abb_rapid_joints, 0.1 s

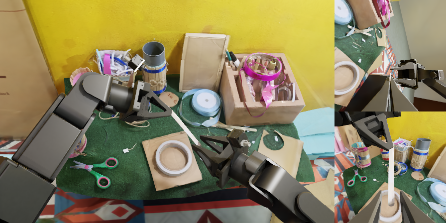R joints -21 28 41 -104 -35 0 24, 458 -42 162, 70 67 -24, 69 -72 0, 28. L joints 53 -23 -51 65 113 -5 -71, 524 30 200, -11 -92 -39, -33 -33 88, 0. Camera 184 93 738, 53 -10 -84, -10 -99 6
T_ROB_R: MoveAbsJ [-21.1,28.3,41.5,-104.1,-35.5,0.2,24.3], vmax, fine, tool0;
T_ROB_R: g_MoveTo 27.5;
T_ROB_L: MoveAbsJ [53.0,-23.0,-51.2,65.0,113.5,-4.5,-70.7], vmax, fine, tool0;
T_ROB_L: g_MoveTo 0.4;

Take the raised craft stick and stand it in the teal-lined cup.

T_ROB_R: g_MoveTo 27.8;
T_ROB_L: MoveAbsJ [53.3,-23.1,-51.1,64.6,113.6,-4.7,-70.8], vmax, fine, tool0;
T_ROB_L: g_MoveTo 0.0;
